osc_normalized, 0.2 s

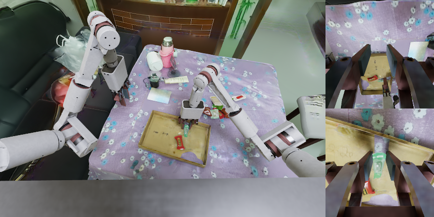R 458 -130 29, 0 0 -100, -4 -100 0, 25. L 498 145 197, 1 -1 -100, 96 -30 1, 30. Base. Head 0 57. Camera 117 1 716, 54 -2 -84, -1 -100 1

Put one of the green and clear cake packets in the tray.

[-0.002, -0.016, 0.050, 0.000, 0.011, -0.003, 0.18, 0.000, 0.000, 0.000, 0.000, 0.000, 0.000, 0.22, 0.000, 0.000, 0.000, 0.000, 0.000]
